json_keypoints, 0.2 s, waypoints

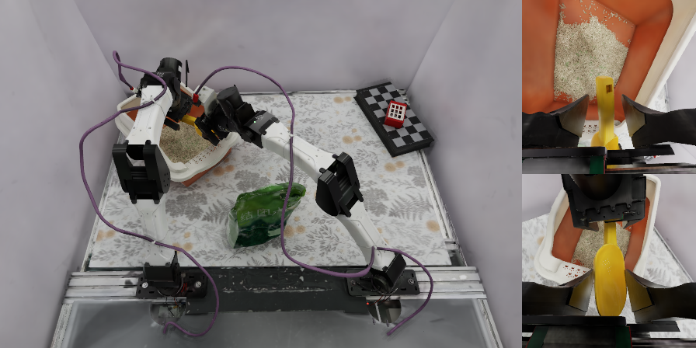R 437 201 189, 48 74 -47, 87 -48 11, 58. L 498 305 162, 39 27 -88, 86 -44 25, 63. Camera -178 34 940, 51 1 -86, -1 -100 -1
{"right": {"points": [379.5, 111.8, 245.5, 402.7, 220.0, 184.6, 470.5, 182.1, 193.4]}, "left": {"points": [451.1, 271.9, 266.9, 534.4, 286.1, 172.1, 462.5, 323.0, 151.2]}}

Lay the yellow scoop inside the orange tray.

{"right": {"points": [379.5, 111.8, 245.5, 420.3, 210.1, 186.9, 452.9, 192.0, 191.1]}, "left": {"points": [449.0, 276.1, 263.7, 514.4, 299.2, 163.4, 477.4, 318.4, 153.0]}}
